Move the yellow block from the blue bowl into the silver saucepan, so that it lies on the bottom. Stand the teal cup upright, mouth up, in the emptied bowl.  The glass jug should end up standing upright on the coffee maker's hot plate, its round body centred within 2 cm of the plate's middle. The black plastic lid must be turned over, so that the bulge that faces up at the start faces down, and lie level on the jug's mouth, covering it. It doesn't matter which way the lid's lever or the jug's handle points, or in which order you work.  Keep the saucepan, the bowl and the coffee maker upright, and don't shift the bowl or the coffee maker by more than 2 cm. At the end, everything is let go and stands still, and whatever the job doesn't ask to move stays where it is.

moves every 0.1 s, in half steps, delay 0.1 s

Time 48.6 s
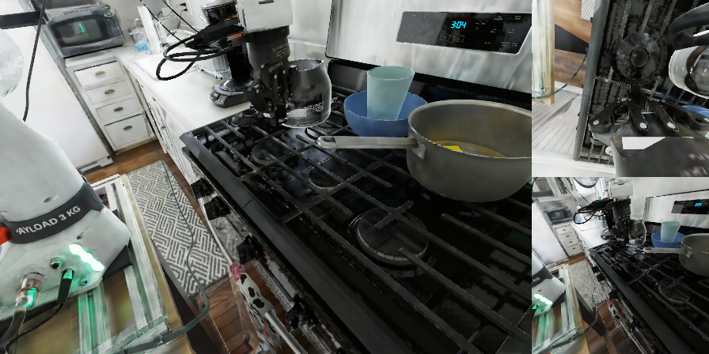C538 R499559371501600499566500575023e408428331

R501406519503552508490
R501410523503552508490
R504416534505552507490
R506420544505552507490
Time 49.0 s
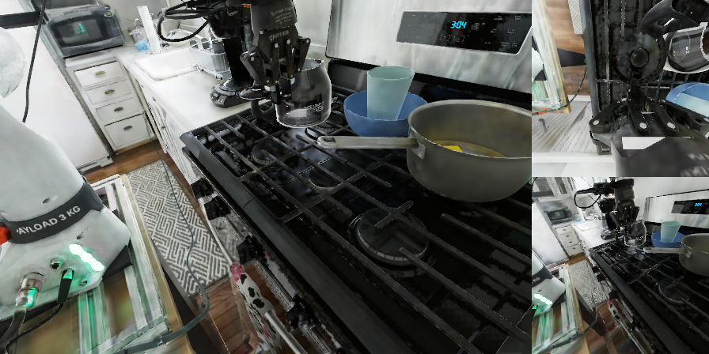C538 R503546372501600500585500552023e403428330

R509436559505552507490
R511448570504552509490
R515468579504552509490
R520484586505552511490
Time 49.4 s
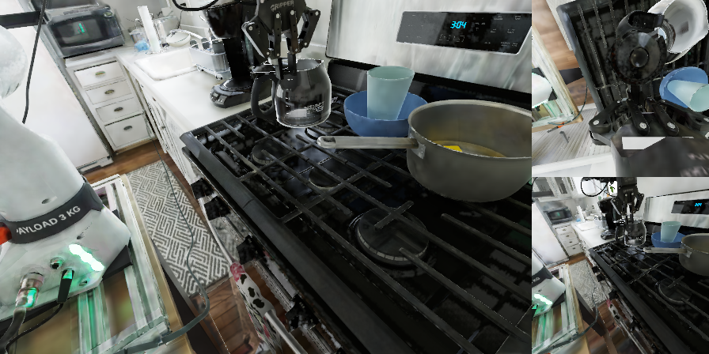C538 R506538377502600500595498531023e403428331

R523498591505552511490
R523506591503550512490
R515504572503536512490
R515504567505532511490
